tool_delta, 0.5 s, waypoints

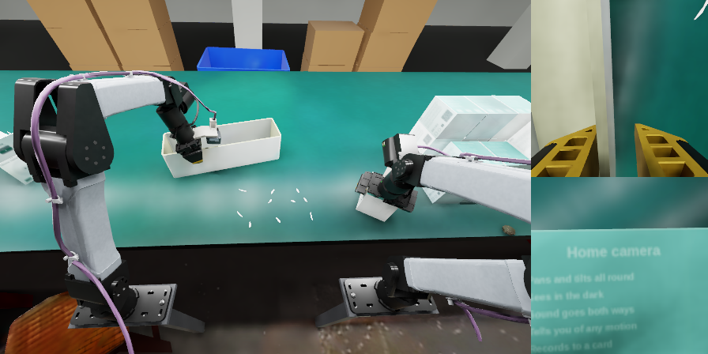R 362 493 350, 27 89 36, 86 -6 -51, 93. L -211 463 478, 23 97 2, 26 -4 -96, 23. Camera 546, 1 76 65, 100 -2 0

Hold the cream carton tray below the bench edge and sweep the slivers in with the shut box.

R506495498507503500500 L501494501504501500499
